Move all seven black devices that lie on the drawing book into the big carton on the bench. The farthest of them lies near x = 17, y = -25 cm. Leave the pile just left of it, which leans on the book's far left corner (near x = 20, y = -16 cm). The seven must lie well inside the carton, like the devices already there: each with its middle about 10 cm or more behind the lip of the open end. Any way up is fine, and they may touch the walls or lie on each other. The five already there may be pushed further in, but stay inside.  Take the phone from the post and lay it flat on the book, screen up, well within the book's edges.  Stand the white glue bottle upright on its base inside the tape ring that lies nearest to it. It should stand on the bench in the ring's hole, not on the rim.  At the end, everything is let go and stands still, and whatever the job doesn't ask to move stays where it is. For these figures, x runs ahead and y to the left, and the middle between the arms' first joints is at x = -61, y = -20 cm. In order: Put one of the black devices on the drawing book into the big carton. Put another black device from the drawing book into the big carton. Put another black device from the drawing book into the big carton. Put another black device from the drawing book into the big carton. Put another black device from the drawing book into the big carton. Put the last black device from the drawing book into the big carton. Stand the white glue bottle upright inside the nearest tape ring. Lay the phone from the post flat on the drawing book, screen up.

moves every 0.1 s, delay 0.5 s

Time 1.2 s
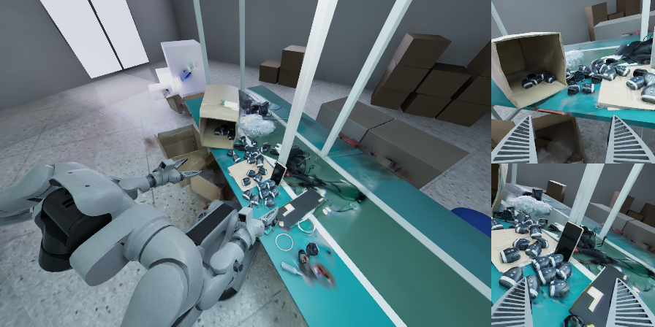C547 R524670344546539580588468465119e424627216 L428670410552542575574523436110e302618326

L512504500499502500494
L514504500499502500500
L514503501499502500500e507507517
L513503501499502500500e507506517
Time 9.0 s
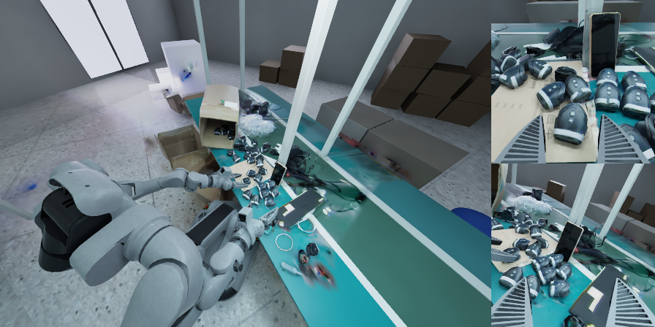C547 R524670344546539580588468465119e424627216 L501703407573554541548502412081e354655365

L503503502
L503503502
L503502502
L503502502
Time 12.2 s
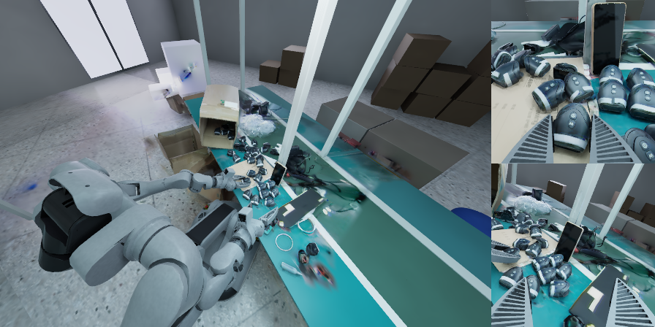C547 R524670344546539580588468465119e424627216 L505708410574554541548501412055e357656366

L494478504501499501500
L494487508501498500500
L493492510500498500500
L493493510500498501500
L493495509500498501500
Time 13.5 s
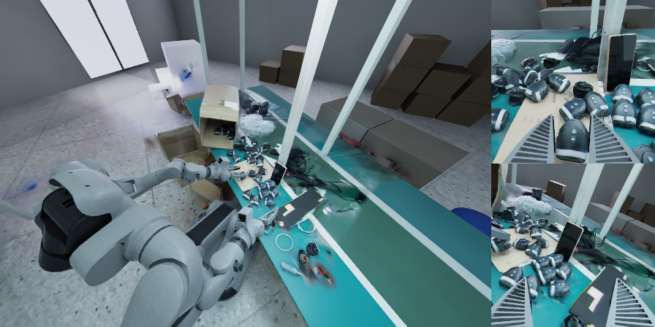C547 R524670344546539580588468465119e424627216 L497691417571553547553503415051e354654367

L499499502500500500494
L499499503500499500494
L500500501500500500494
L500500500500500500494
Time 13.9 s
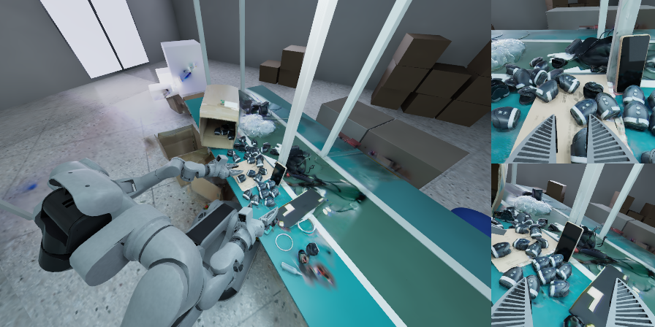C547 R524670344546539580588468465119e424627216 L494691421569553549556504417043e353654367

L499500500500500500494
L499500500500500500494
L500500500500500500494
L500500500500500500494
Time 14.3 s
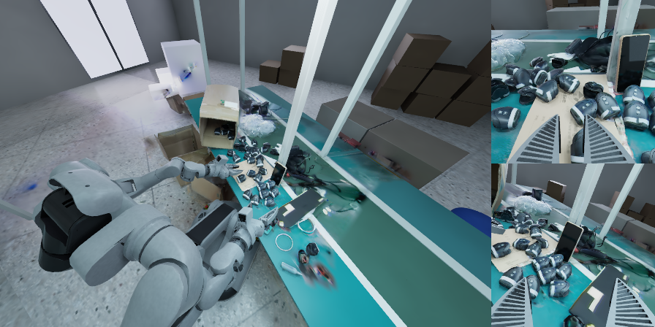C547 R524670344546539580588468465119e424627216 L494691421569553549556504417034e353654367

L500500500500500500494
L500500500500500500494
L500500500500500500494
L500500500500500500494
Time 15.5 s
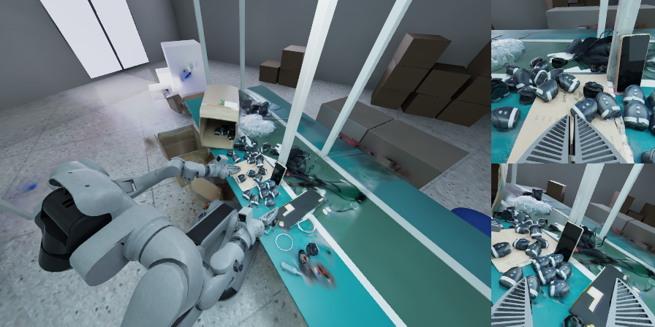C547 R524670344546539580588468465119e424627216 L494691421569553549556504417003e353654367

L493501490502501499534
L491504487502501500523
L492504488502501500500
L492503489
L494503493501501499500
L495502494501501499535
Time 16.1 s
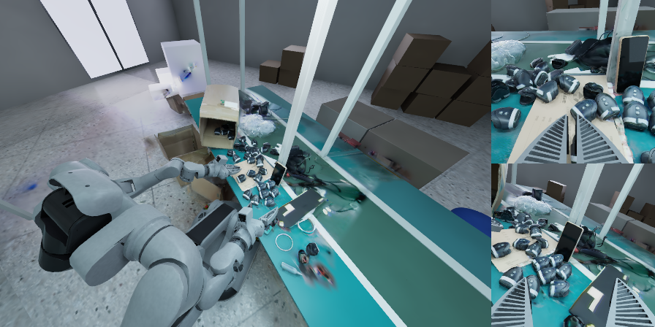C547 R524670344546539580588468465119e424627216 L493690420569552550556504417020e352654366

L495503493502501500535
L495503492502501500519
L495502492
L496502493
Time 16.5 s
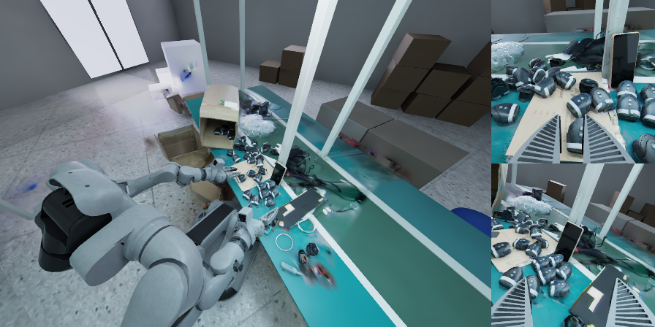C547 R524670344546539580588468465119e424627216 L490691416570551550555506417032e347653364

L496502494501500500500
L496501495
L496501495501501499500
L496501496
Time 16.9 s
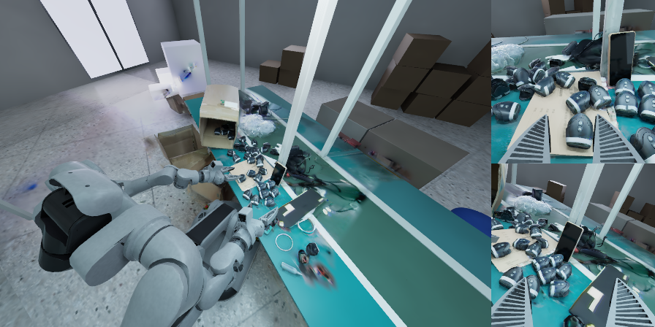C547 R524670344546539580588468465119e424627216 L488692413571549550554507416066e344652362

L496502495
L497501496501500500500
L498501497
L498501497501500500514
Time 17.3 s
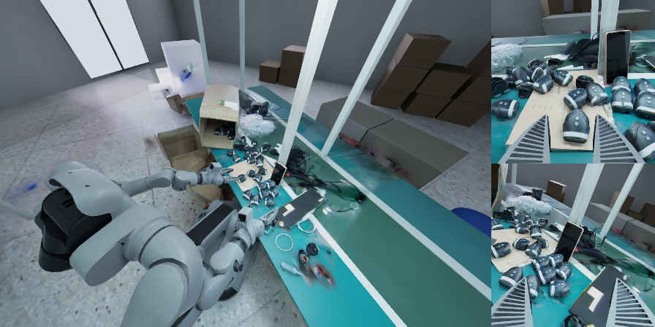C547 R524670344546539580588468465119e424627216 L487692411572548550554507416066e342652361

L497501497501500500514
L496501496501501500508
L496501495
L497501495501500500500
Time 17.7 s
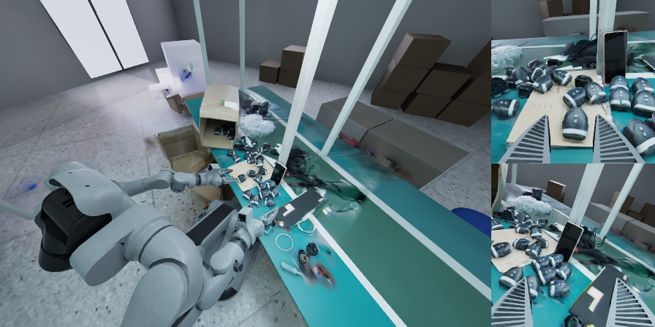C547 R524670344546539580588468465119e424627216 L486692409572548550553508416066e340651360

L498500497
L499501499
hold
hold
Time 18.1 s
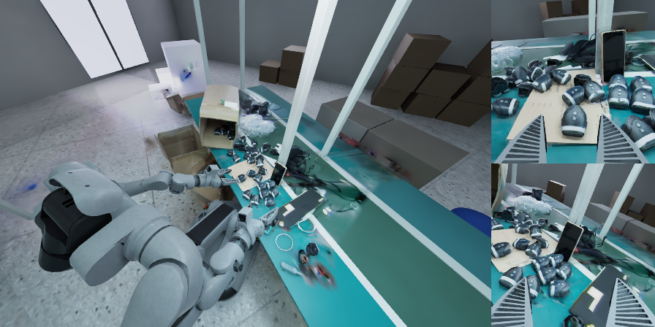C547 R524670344546539580588468465119e424627216 L485693408573547550553509415079e338651360

hold
hold
hold
hold
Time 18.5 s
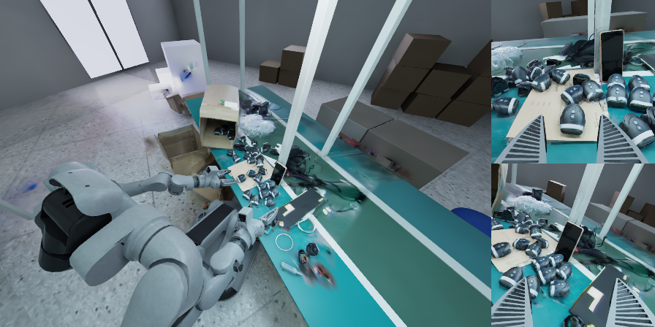C547 R524670344546539580588468465119e424627216 L485692407573547550553509415079e338650359

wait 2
L503504502
L507508505
L510508507
L510507508501501499500
L510507507
L510507507
L510506507
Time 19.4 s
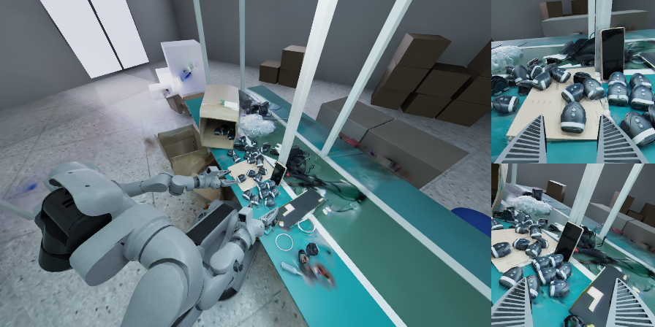C547 R524670344546539580588468465119e424627216 L485695408572547551553509416079e338651359

L507503505
L507503505
L507504505
L507504505
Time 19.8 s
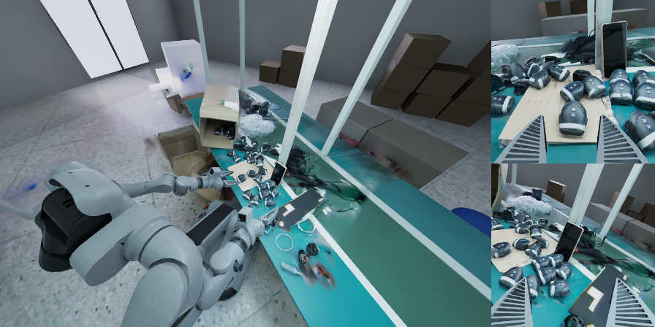C547 R524670344546539580588468465119e424627216 L488699410573547550552510415079e341652360

L507503504
L507503504
L507502504
L506502503
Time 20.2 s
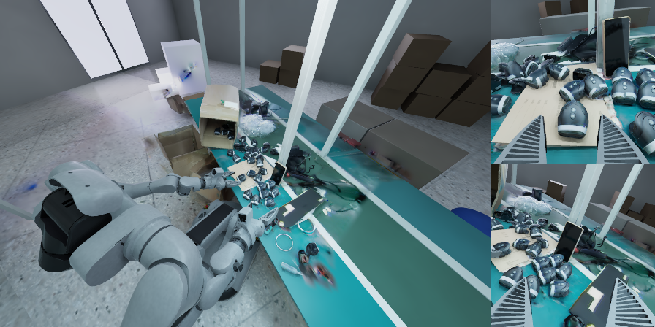C547 R524670344546539580588468465119e424627216 L490702412573547550552510415079e344653361

L505501503
L505501503
L505501502
L505501502
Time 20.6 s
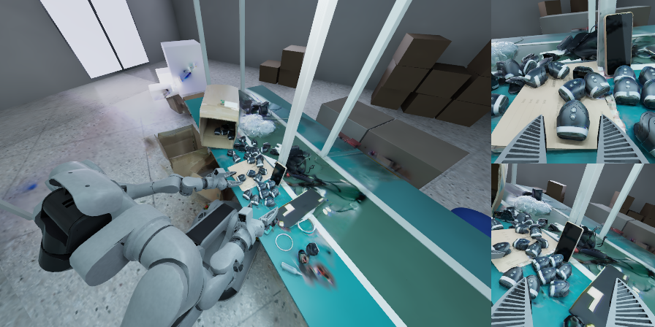C547 R524670344546539580588468465119e424627216 L492704413573547550552510415079e346654362

L504501502
L504501502
L504500502
L504500502
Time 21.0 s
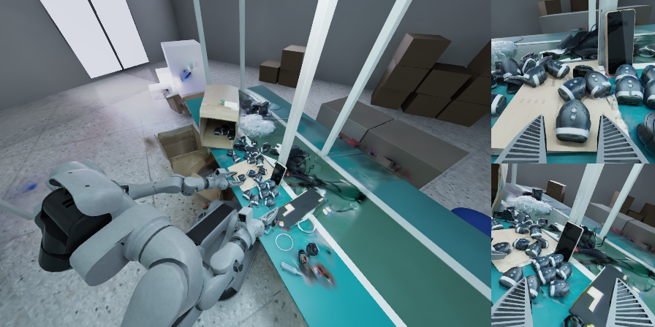C547 R524670344546539580588468465119e424627216 L494706414573546550552510415079e347654362

L505501502
L505502502
L505501502
L504500502
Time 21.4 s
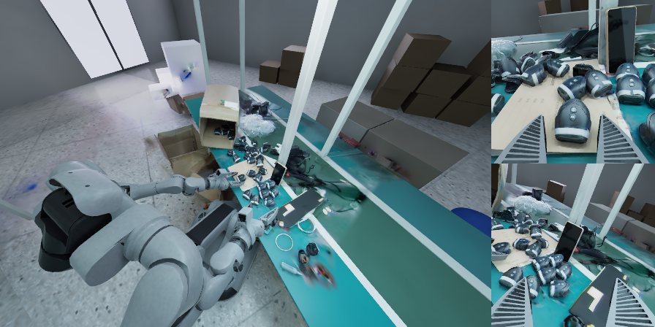C547 R524670344546539580588468465119e424627216 L495707415573546550552510415079e348655362

L503499501500500499495
L502498501500500499495
L502498500500500500494
L502499500500500500494
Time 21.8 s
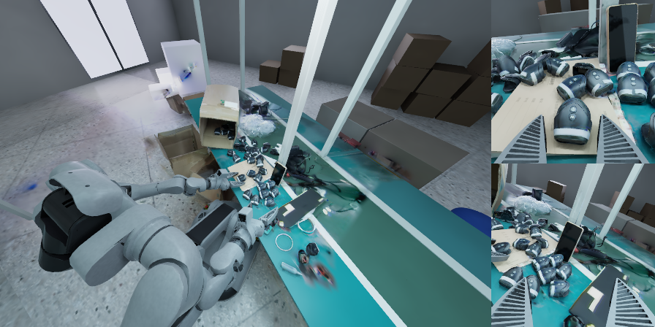C547 R524670344546539580588468465119e424627216 L496709416573546550552510415079e349655362

L502499500500500500494
L501499500500500500494
L500499500500500500494
L500500500500500500494
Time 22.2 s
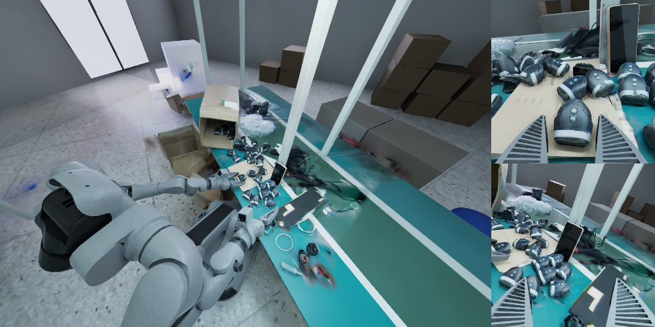C547 R524670344546539580588468465119e424627216 L496709416573546551552510415074e350655362

L500500500500500500494
L500500500500500500494
L500500500500500500494
L500500500500500500494
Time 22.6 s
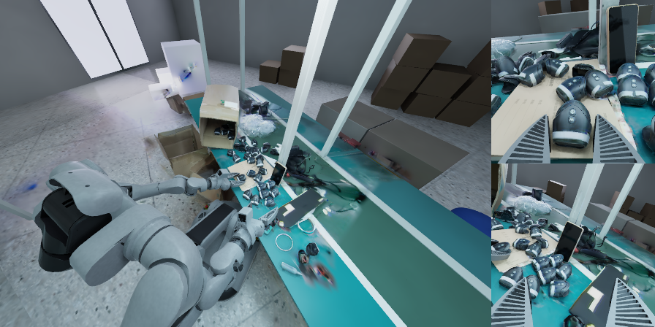C547 R524670344546539580588468465119e424627216 L497708416573546550552510415064e350655362

L500500500500500500494
L500500500500500500495
L500500500500500500495
L500500500500500500507
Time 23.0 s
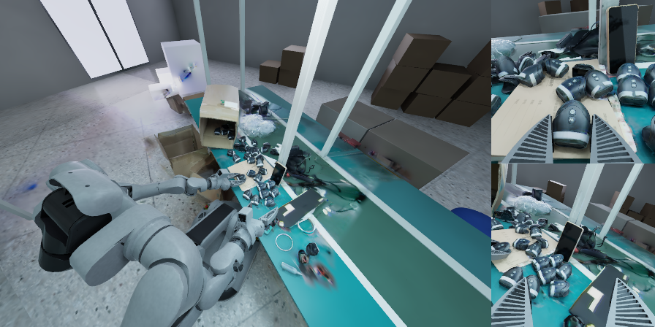C547 R524670344546539580588468465119e424627216 L497708416573546550552510415055e350655362

hold
hold
hold
L494488496
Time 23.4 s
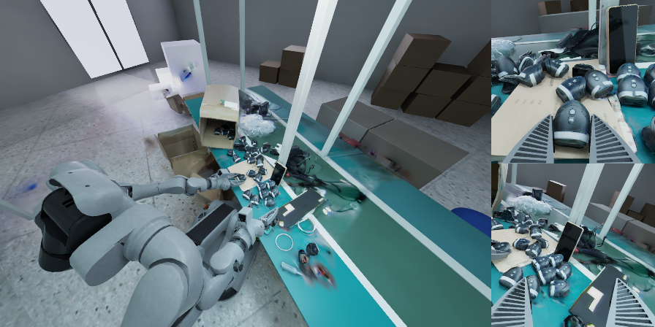C547 R524670344546539580588468465119e424627216 L497708416573546550552510415054e350655362

L489476493
L490471494
L494470497
L491474510500498501500
L487480521500495501500
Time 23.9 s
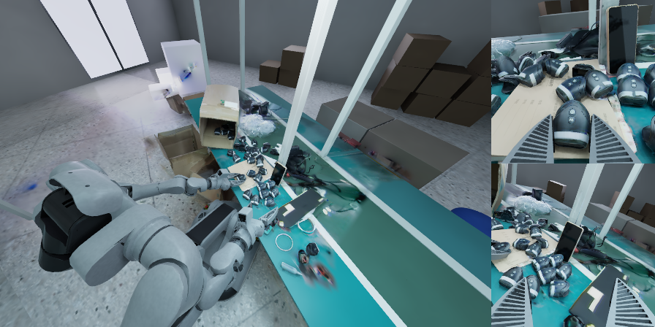C547 R524670344546539580588468465119e424627216 L496707416573546550552510415054e350655363

L488489519500495500500
L492496513
L493500511499498500500
L493501511499497500500
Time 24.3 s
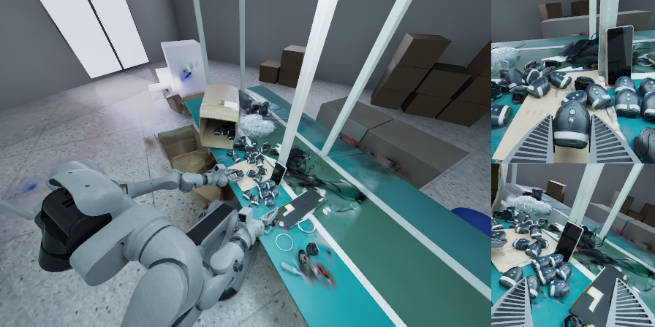C547 R524670344546539580588468465119e424627216 L493696415573546551553510416054e346653363

L493501511499497500500
L492501512499497500500
L492501512499497501500
L494502508
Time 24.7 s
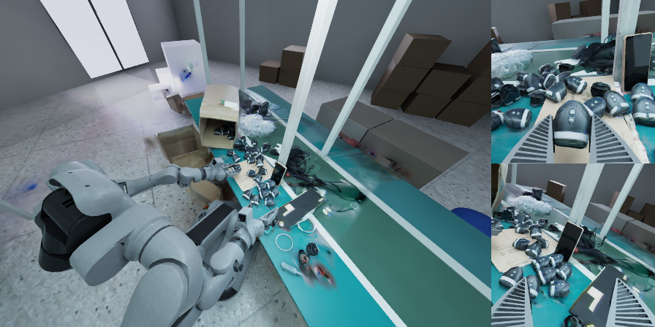C547 R524670344546539580588468465119e424627216 L489691423570546555557511419054e345652364

L495501509500498500500
L494500511500498500500
L493499513499497500500
L492500513499497500500
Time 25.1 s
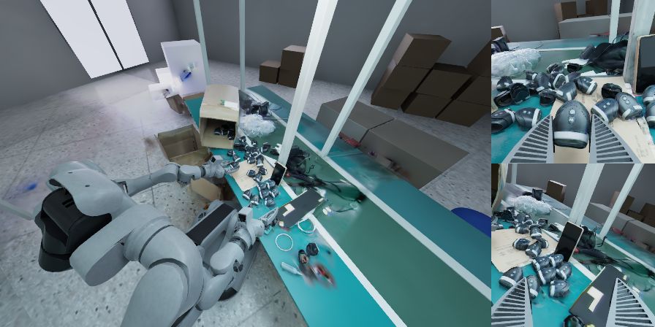C547 R524670344546539580588468465119e424627216 L486691428567546558561510421054e345652364

L493501513500497500500
L493500513500497500500
L493498514500497500500
L495499509
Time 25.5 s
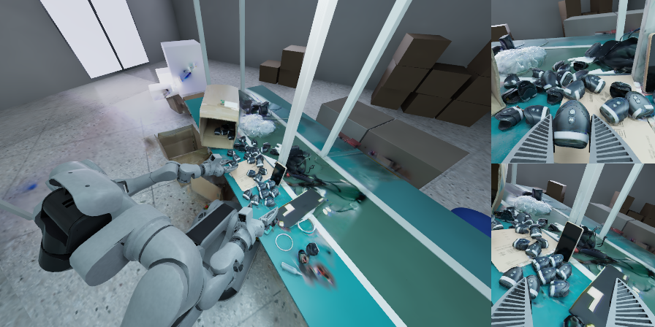C547 R524670344546539580588468465119e424627216 L483691432565547560563511423054e345652364

L495500509499498500500
L493500511499497500500e501503497
L493500513
L493502512499498500500
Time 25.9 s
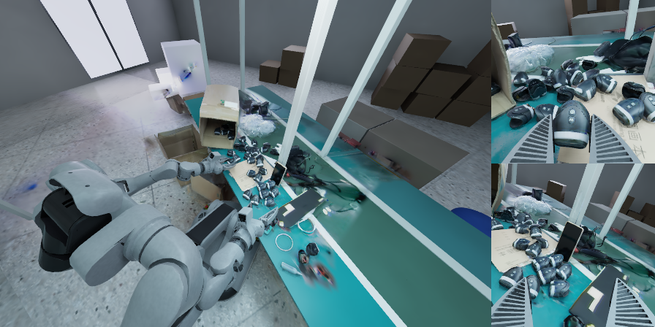C547 R524670344546539580588468465119e424627216 L480691438562547562566511426054e345652364

L492502513499497500500
L493500512500497500500
L493500512500497500500
L495500510
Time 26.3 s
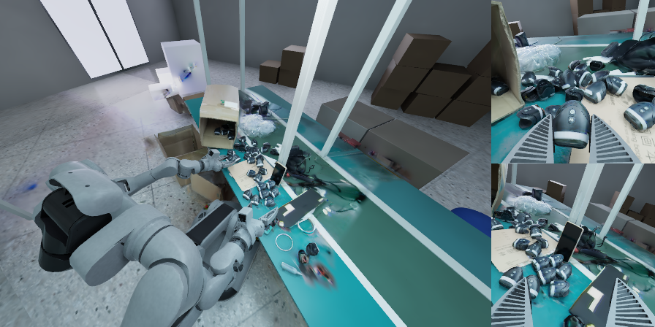C547 R524670344546539580588468465119e424627216 L478691442560548564568511428054e345652364

L495499510499498500500
L494499511499497500500
L493500513500497500500
L493500513500497500500
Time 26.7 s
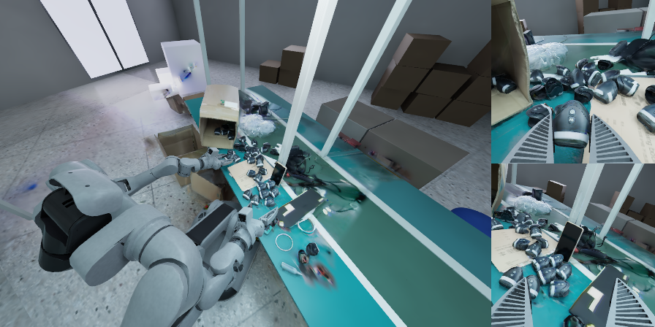C547 R524670344546539580588468465119e424627216 L475691447558548566571511430054e345652365

L493499514
L493498514499497499500
L493499513499497499500
L496499509
